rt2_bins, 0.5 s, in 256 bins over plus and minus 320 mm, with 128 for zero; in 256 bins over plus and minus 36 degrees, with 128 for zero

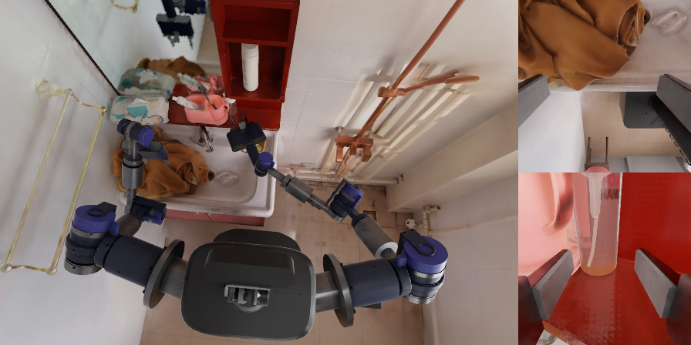R 661 140 30, 88 45 -15, 45 -89 0, 51. L 402 468 23, -2 -1 -100, 1 -100 1, 90. Camera -16 -10 1198, 33 2 -94, 9 -100 1

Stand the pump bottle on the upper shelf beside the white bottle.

0 129 129 128 128 128 128 112 128 128 128 128 128 128 1
